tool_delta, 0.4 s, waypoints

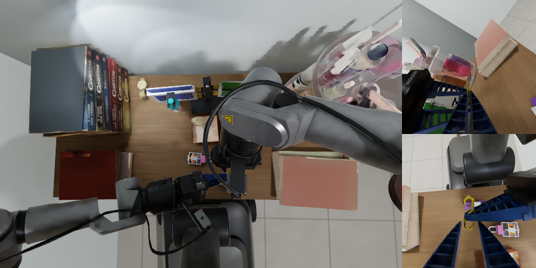R 60 564 -63, -2 85 -52, -100 1 6, 28. L 53 561 -84, 96 16 21, -3 85 -52, 2. Camera 700, -5 100 7, 100 5 0

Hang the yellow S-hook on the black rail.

R499497475498497506501 L500500500500500500498
